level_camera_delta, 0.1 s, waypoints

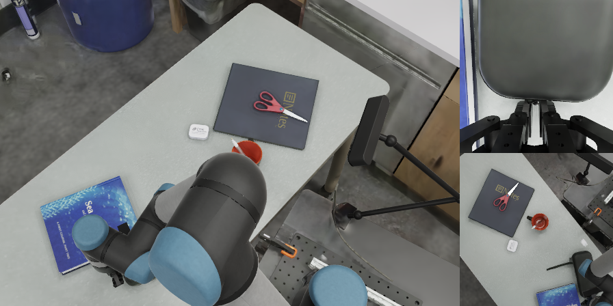R -296 1274 389, 0 100 0, 47 0 -88, 7. Camera 1304, 0 86 51, 100 0 0

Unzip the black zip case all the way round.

R497501511500500500494
